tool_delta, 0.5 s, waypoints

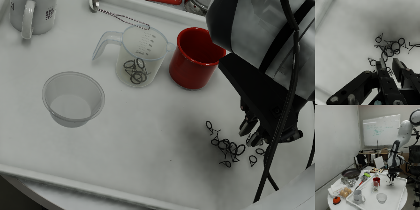R 333 640 488, 0 100 0, -51 0 86, 18. Camera 705, 21 76 61, 97 -26 0

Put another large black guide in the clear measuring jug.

R499500522500500499499
